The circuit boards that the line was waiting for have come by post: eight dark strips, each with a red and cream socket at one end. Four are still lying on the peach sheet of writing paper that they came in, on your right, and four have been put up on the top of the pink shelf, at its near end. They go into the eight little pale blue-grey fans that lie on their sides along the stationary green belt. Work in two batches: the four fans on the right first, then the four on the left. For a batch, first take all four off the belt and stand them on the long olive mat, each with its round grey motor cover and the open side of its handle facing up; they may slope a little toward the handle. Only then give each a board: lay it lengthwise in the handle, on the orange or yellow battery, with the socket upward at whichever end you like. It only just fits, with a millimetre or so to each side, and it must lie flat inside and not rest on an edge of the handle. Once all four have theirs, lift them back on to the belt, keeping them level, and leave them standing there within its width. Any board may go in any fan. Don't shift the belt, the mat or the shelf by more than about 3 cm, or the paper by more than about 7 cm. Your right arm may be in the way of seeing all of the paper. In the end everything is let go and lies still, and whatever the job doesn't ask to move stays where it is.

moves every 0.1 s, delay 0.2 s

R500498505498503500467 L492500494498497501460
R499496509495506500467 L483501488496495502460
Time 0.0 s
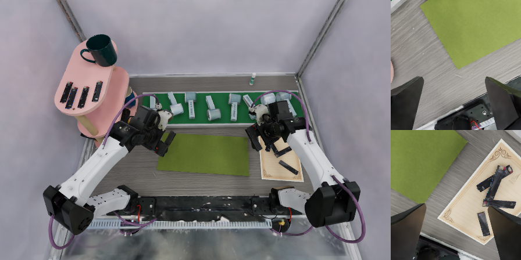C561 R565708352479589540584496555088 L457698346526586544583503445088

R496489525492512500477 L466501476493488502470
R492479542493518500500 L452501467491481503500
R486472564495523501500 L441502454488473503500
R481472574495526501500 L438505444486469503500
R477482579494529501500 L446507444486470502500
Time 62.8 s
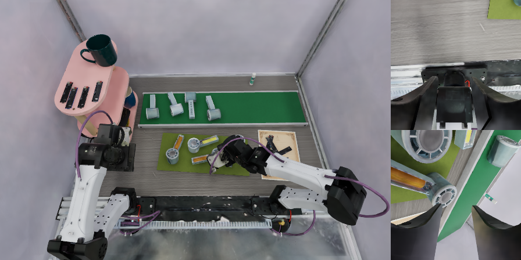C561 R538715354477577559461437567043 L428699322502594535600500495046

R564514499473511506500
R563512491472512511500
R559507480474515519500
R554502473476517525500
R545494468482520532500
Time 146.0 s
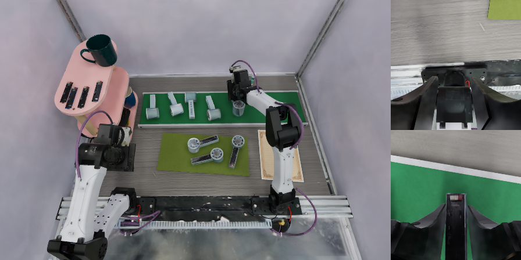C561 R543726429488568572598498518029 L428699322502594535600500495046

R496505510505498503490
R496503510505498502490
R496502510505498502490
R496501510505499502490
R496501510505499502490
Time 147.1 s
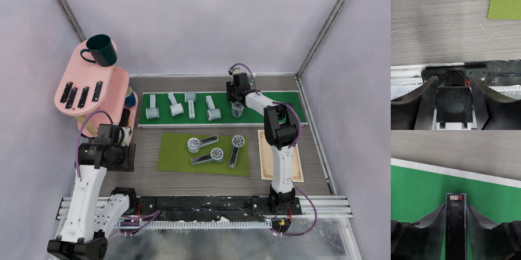C561 R542730431486566574598499519029 L428699322502594535600500495046

R499497501
R499498500
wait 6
R500500500
R500500501
R500503501
R500505501
R500507501
R500509500
R500509500500500500516
R500509499500500500516
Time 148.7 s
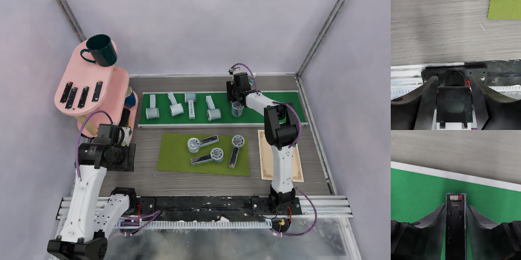C561 R542729432485564575598500519029 L428699322502594535600500495046

R500507497499500500514
R501505493
R503499488497500499500
R504491484496500499500
R506477478496500499500
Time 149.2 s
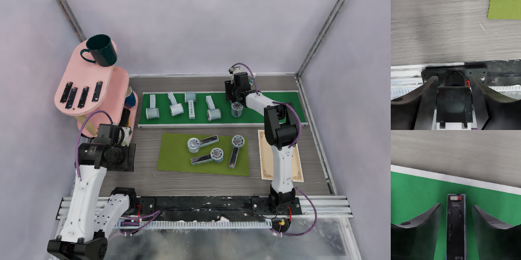C561 R542729433485562577598500519044 L428699322502594535600500495046

R506462473496500499500
R505447471496499498500
R504442471495497497500
R496452469492491493512
R487460468490484490512
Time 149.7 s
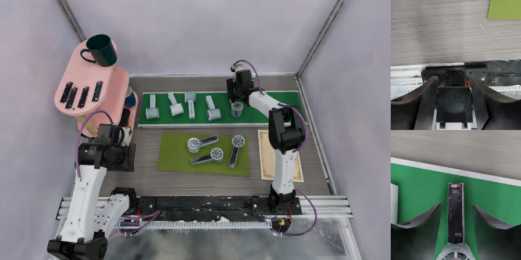C561 R543721429485564576598500519044 L428699322502594535600500495046

R473478459487473485509
R461494449485464480500
R455508437483456478500
R453515430482451476500
R457517427482449477500
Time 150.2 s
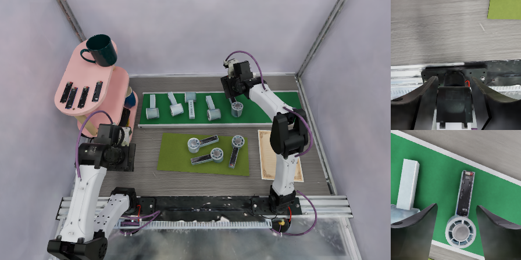C561 R538708421480571568593491537055 L428699322502594535600500495046

R461515426483447478500
R465515425483446480500
R469516423483445481500
R472516421483444483500
R475516420482444485500
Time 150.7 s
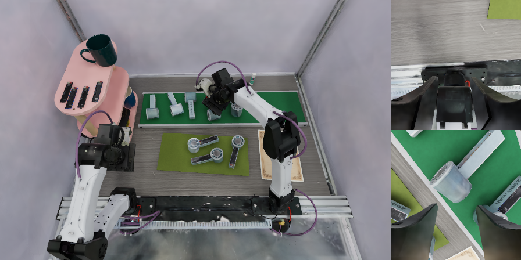C561 R518712396467588535545482587055 L428699322502594535600500495046

R478519426483449488500
R480521433485453490500
R486523445487464492500
R491526455489472493500
R500526465489483494500
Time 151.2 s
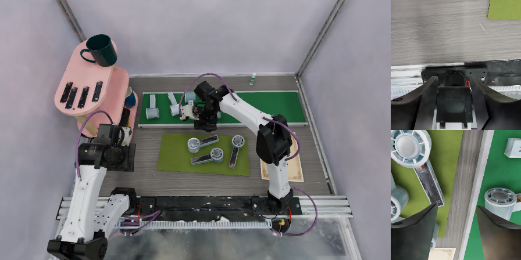C561 R506715375468594505484490598055 L428699322502594535600500495046

R508528471489490493500
R510524476489495493500
R509519480491497494500
R507515482491497495500
R507514482492498496500
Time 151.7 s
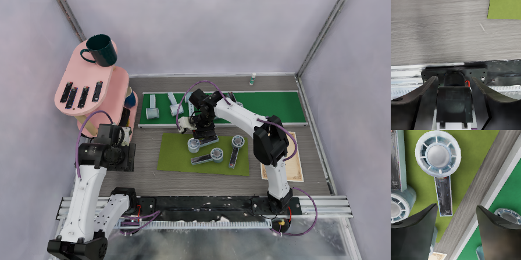C561 R504720369470595496467493594055 L428699322502594535600500495046

R506513483492498496500
R506513482492498496500
R505510485493498496500
R505507487494499497500
R504504490495499497500
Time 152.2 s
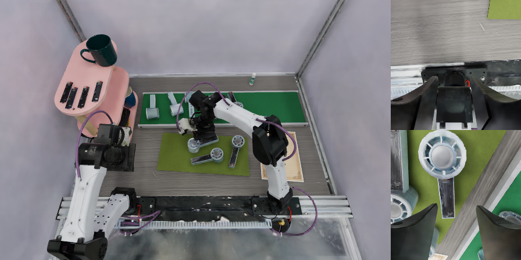C561 R505722367471596493465496594055 L428699322502594535600500495046

R503502494497500498500
R502500497
hold
R499498502
R499498502
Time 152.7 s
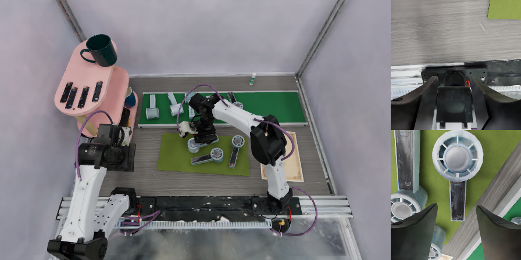C561 R506724364475596488464502593055 L428699322502594535600500495046

R499498502
R499498502
R499498502
R499498502
R499498502
R499498502
R499498502
R499498502
R499498502
R499498502
R499498502
R496502504502500502500
R494505506503500502500
R492514506503500503500
R492523504503500502500
R495531499501500500500
R498536494499500499500
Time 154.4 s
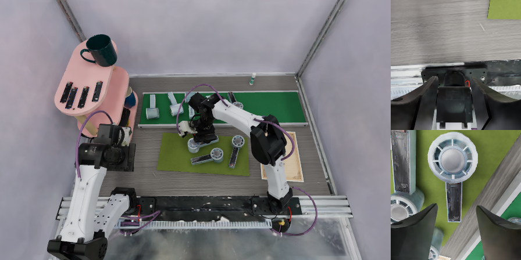C561 R504724365472596490464499593055 L428699322502594535600500495046

R500531494498500498500
R502525495498501498500
R501517497
R502513497
R502511496
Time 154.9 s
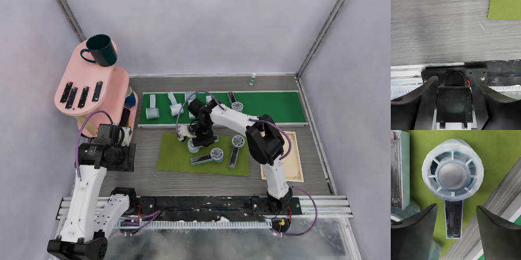C561 R503732364473596489463500593055 L428699322502594535600500495046

R503511496
R504511495
R504511495
R503510496
R502507498
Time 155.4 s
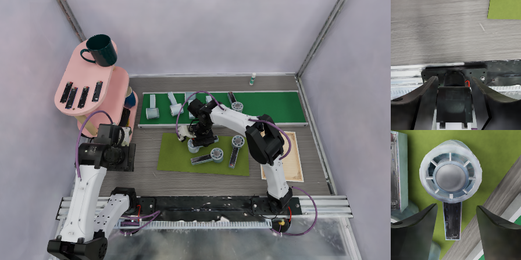C561 R503732365472596490464499593055 L428699322502594535600500495046

R500503500
hold
hold
hold
R501499500500500500460
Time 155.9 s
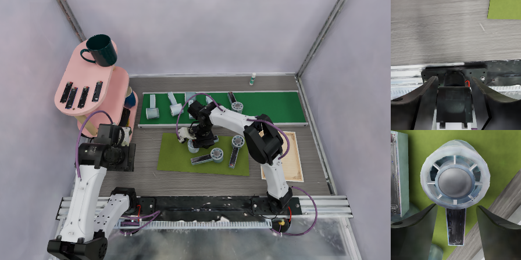C561 R504735364474596488464501593055 L428699322502594535600500495046

R501499500500500500460
R501499500500500500471
R501499500500500500487
R501499500500500500487
R501499500500500500487
